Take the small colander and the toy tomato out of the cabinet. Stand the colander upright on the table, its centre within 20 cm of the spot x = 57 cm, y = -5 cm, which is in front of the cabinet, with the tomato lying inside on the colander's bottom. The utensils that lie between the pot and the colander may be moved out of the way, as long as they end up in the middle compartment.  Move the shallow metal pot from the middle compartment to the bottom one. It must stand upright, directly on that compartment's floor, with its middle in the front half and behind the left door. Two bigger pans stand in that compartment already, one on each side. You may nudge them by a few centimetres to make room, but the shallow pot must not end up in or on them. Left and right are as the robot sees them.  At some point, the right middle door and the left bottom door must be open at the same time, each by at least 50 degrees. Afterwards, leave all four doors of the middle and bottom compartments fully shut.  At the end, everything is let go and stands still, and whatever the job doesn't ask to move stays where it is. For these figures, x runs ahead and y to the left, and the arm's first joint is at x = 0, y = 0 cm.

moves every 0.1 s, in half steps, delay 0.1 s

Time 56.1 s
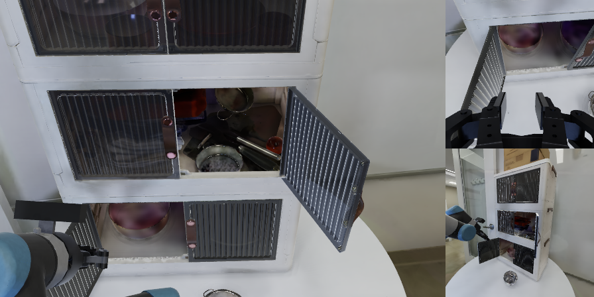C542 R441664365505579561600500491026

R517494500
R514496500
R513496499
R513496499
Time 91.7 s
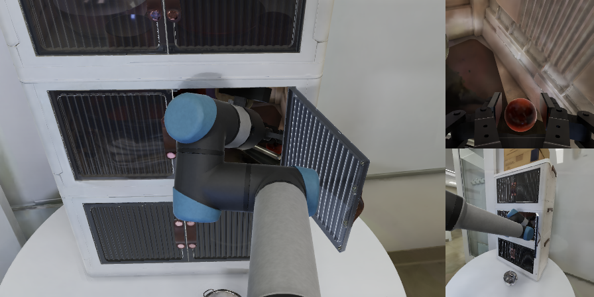C542 R525656431553563557581481445040

R503506499
R502504501
R500504500501502503500
R500506500499504504500
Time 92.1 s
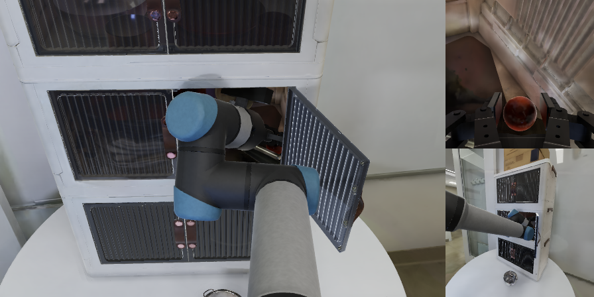C542 R525657430554564555580481443040

R500504500501504506500
R500502500499504504500
R500504500
R500504500499502504500
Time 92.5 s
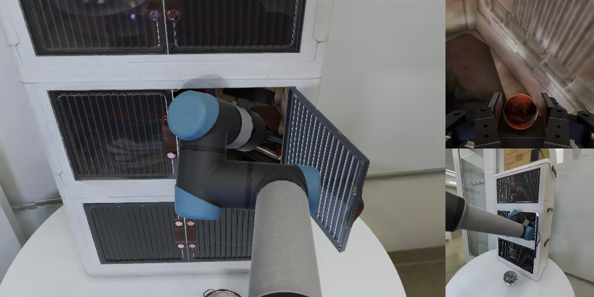C542 R525658430553566553579483442040

R500504500501502506500
R500504500501504506500
R501502498
R501500498501504503500
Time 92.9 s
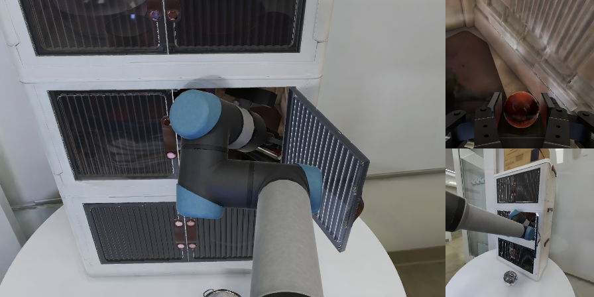C542 R526660430552567552579485440040

R498502499499502504500
R498502499499504504500
hold
R500496500
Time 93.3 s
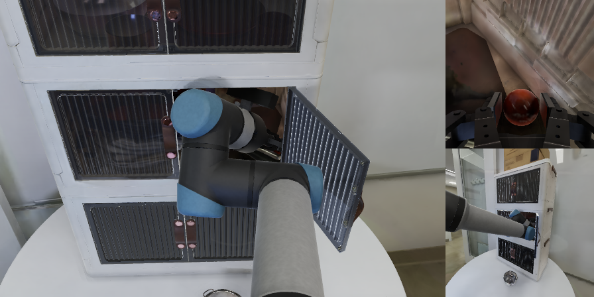C542 R526661430552569551578487439040

R499496502
R499496502
R499496502
hold
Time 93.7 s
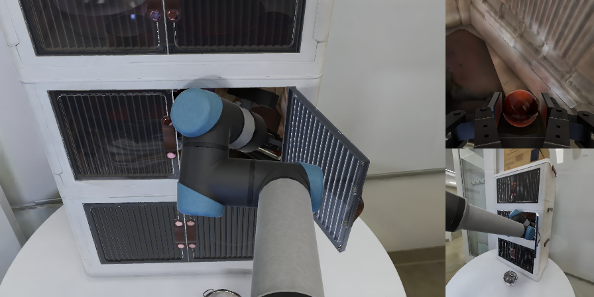C542 R526660430552569551578487439040

hold
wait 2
R500500500500500500460
R500500500500500500460
R500500500500500500461
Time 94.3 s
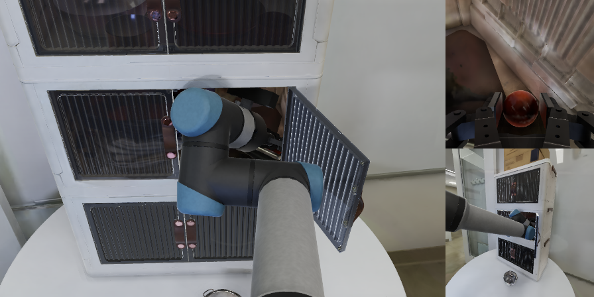C542 R526660430552569551578487438035

R500500500500500500470
R500500500500500500470
R500500500500500500470
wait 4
R496480502502488489490
R491458506504478476490
R479450503511474481490
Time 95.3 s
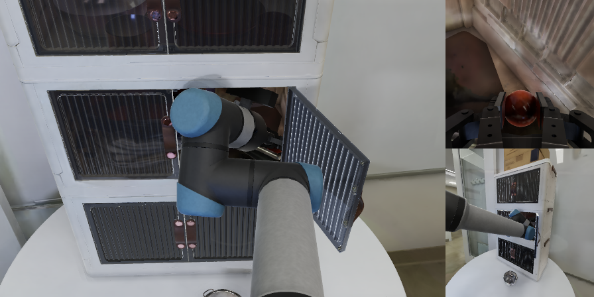C542 R525658431552566554580485441030

R469454496513480495490
R459458489517480507490
R455454488517478507490
R470468491512484503490
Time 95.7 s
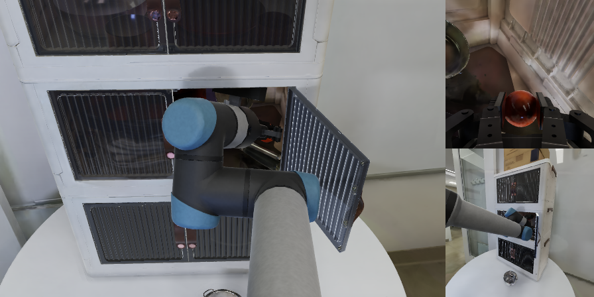C542 R519651430546559566587486452030

R489484495506494502490
R504496498
R502496497
R502498497
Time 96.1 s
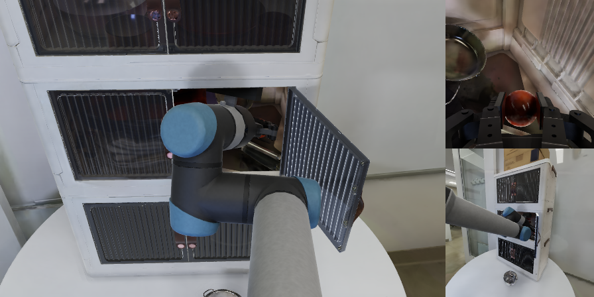C542 R516648430542557571589489456030

R504498498
R503498499
hold
hold
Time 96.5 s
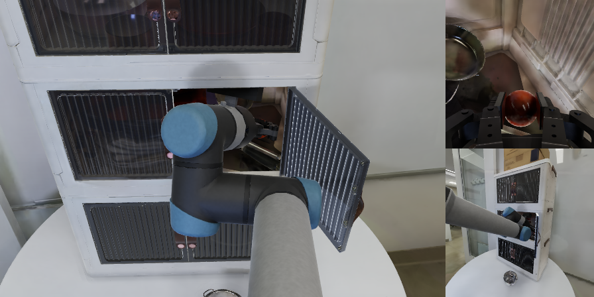C542 R517648429542557570589489455030

hold
R491494484
R472484445502506504490
R447472394504510508490
R430466351509516511490
R427472334509516511490
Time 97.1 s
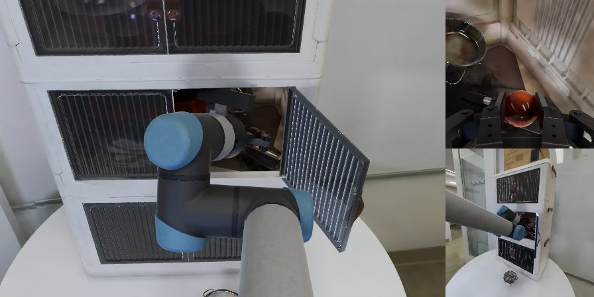C542 R511645417543557570587493451030

R441480346508514510490
R461488394505508506490
R482496449
R492500487
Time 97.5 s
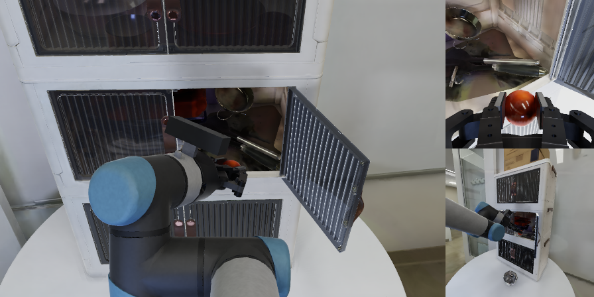C542 R502641392546556569583499445030

hold
hold
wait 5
R501544496488496504490
R502650475462486513490
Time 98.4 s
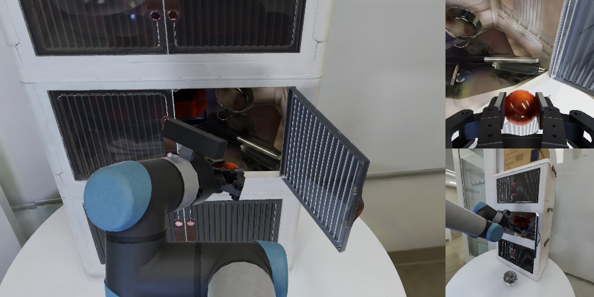C542 R501642392546557569583500445030

R499772434432476526490
R498712443447482522490
R489720410444482529490
R481710390444484537490
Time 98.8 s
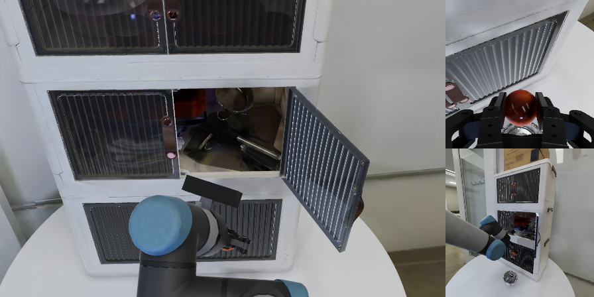C542 R500678382530581550590495456030

R478708379442486538490
R487594438472494520490
R497526483492498504490
R503506499
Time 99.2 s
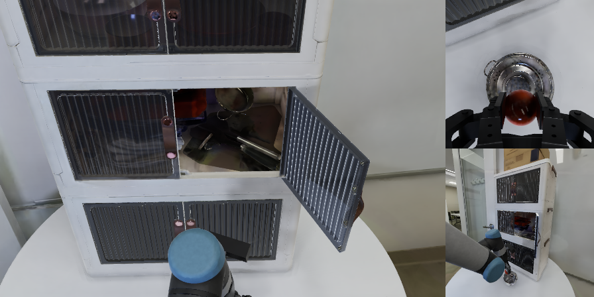C542 R497706366511595528593500463030

R503506499
R502504501
hold
hold
hold
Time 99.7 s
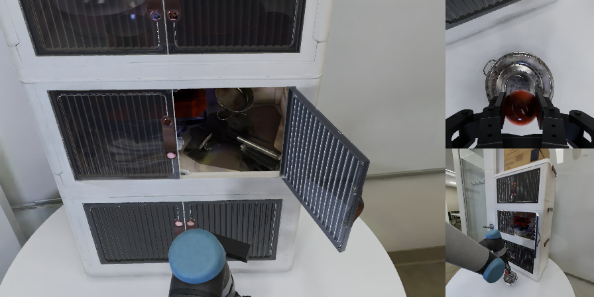C542 R497707366511595528593500463030

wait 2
R501512503
R499524504
R498532506
R497530508
R495530507
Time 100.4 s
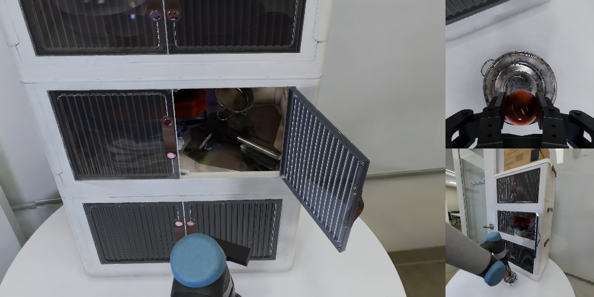C542 R497711367511595528593500463030

R495530507
R495524507
R497524508
R499526509
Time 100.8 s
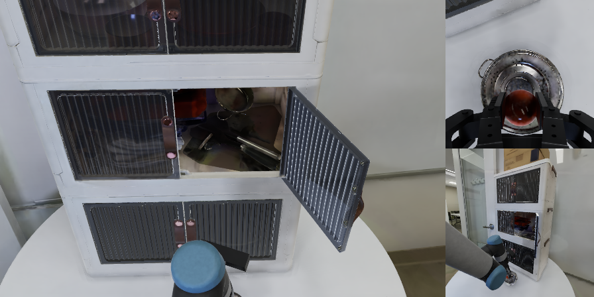C542 R497716368511595528593500463030

R498524506
R498520506
R501518506
R501514506
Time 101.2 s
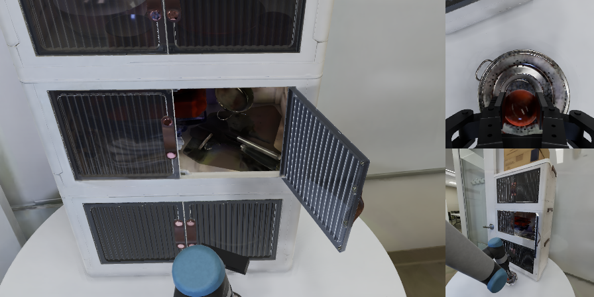C542 R497720369511595528593500463030

R501506503
R499498502501500498514
R499498502501500498509
R499498502500500500509
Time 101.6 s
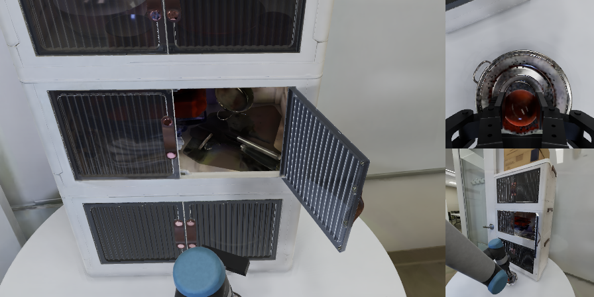C542 R497722369511595528593500463032

hold
hold
hold
hold
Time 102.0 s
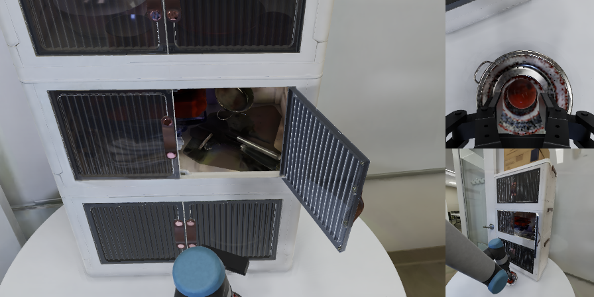C542 R497722369511595528593500463039

hold
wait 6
R497456491
R495410482503500499500
R505374486506498499500
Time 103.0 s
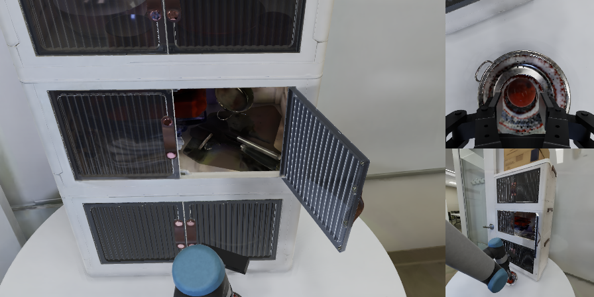C542 R497717369511595528593500463039

R517374497509496497500
R524374504511494498500
R525374505512492496500
R527372506511492498500
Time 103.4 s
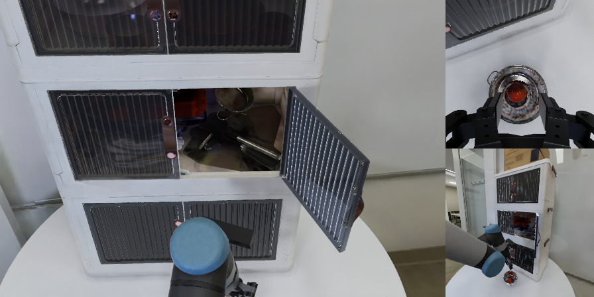C542 R499694368512593534594500466039

R528372509509492497500
R528372509511494498500
R526372508512494496500
R527370506512494496500
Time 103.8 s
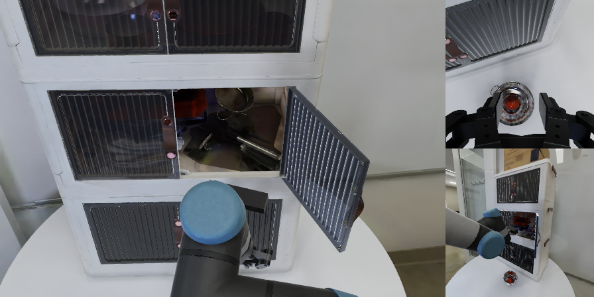C542 R504671369512591540595501470039

R528370509509494497500
R528372509509492497500
R528372509511492498500
R527370506512492496500
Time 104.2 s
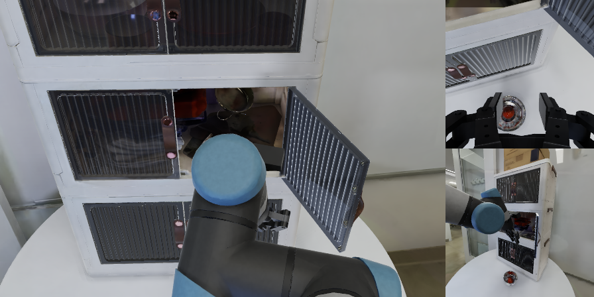C542 R509647371512588547597501474039

R529370507511494498500
R529370507512494496500
R528372509511494498500
R526372508512492496500
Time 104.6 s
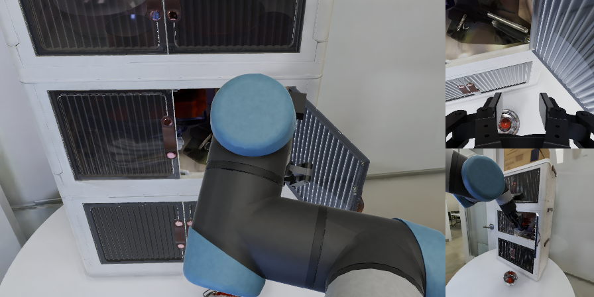C542 R514624372511584554598501478039

R528370509509492497500
R523392506509494497500
R519416504507496497500
R511456502
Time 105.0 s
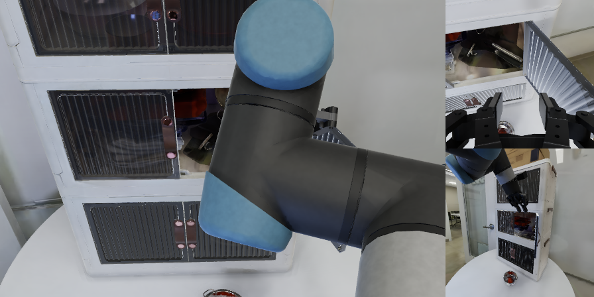C542 R518602374511580559598500482039

R506480502
hold
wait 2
R513502502500500500494
R525502502500500500494
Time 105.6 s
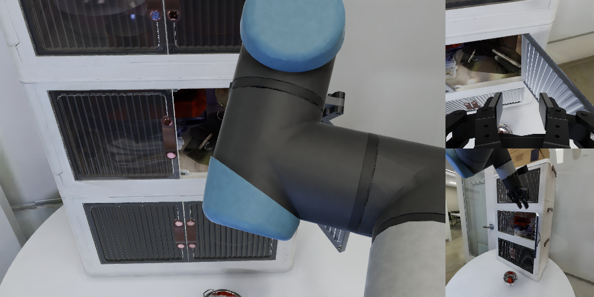C542 R519598374511579560599500483039

R534502504500500500494
R534502504
R534504504
R534504504
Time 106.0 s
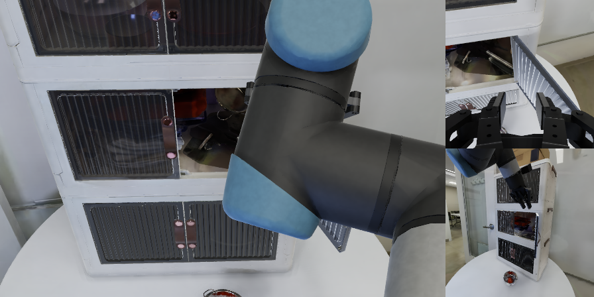C542 R524598374511579560599500483032

R535504505
R535504505
R535504505499500502494
R534504504499500502494
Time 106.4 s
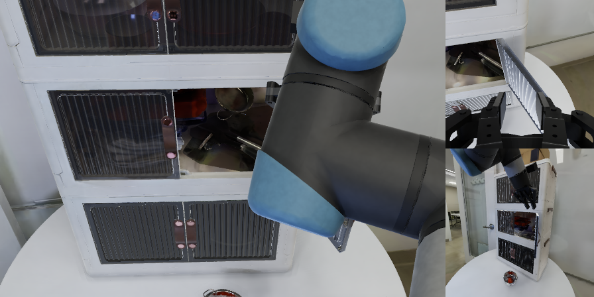C542 R530598375511579560599500483032

R533504505500500500494
R534506504
R535504505
R535504505
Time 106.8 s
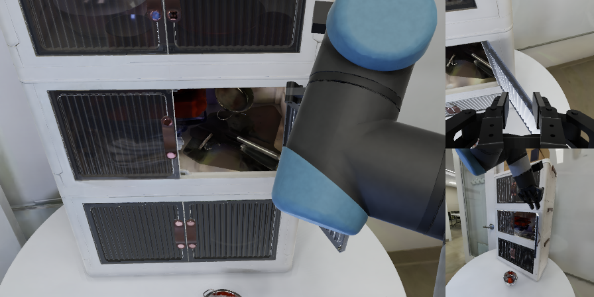C542 R536598375511579560599500483026

R534504506
R534504506
R535504505499500502495
R535506505499500502495
